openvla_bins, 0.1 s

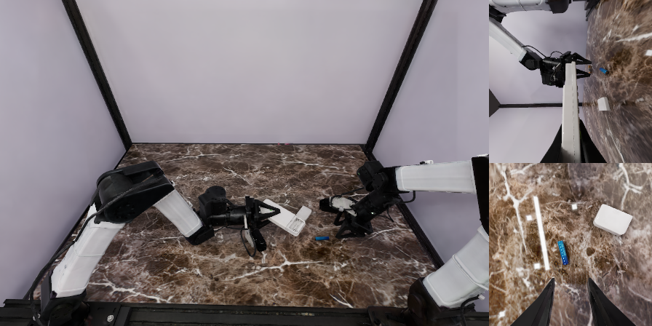R 288 202 710, -45 66 60, 21 -57 79, 45. L 92 149 686, 100 -4 4, 1 76 65, 17. Camera 657, -1 -77 -64

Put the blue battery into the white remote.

127 127 129 129 128 128 114 128 128 128 128 128 128 0
